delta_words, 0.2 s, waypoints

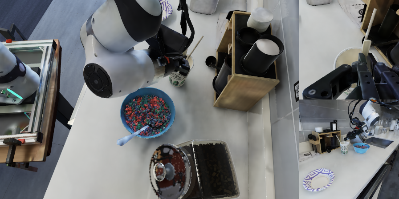R 93 507 397, 57 57 60, 76 -8 -64, 10. Camera 651, -1 90 45, 100 1 0

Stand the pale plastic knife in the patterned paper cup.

R right 4 up 2 tipaway 0 close 10
